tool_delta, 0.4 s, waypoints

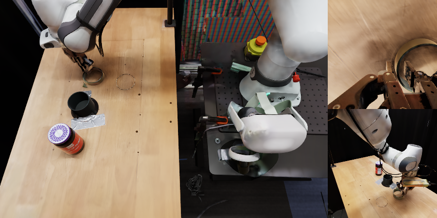R -331 697 542, 0 100 0, 83 0 -55, 24. Camera 725, -1 89 46, 100 1 0

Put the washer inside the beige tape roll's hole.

R500510463499502502509
